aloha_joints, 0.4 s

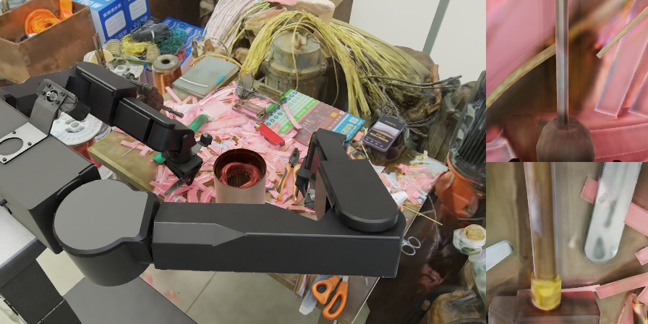R joints -95 56 112 -97 81 24 -70, 441 -326 144, -1 0 -100, -26 97 1, 58. L joints 62 -17 -93 102 95 81 -57, 367 46 15, -1 0 -100, -9 -100 0, 36. Camera -156 -570 930, 54 42 -73, 61 -79 0
[1.090, -0.301, -1.630, 1.782, 1.653, 1.406, -0.995, 0.36, -1.653, 0.972, 1.961, -1.691, 1.408, 0.420, -1.217, 0.58]

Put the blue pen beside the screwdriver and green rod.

[1.149, -0.305, -1.624, 1.831, 1.661, 1.450, -1.042, 0.37, -1.653, 0.972, 1.961, -1.691, 1.408, 0.420, -1.217, 0.58]
